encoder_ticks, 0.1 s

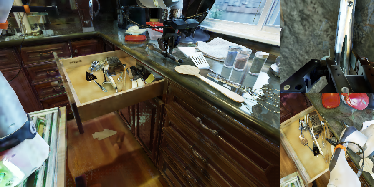R joints 15 34 11 -86 -7 122 -72, 647 292 17, 0 0 -100, -99 -16 0, 27. Camera 220 -392 293, 31 78 -55, 93 -37 0
2223,2437,2173,1070,1971,3431,1232,27

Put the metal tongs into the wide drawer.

2221,2425,2175,1067,1973,3422,1231,0
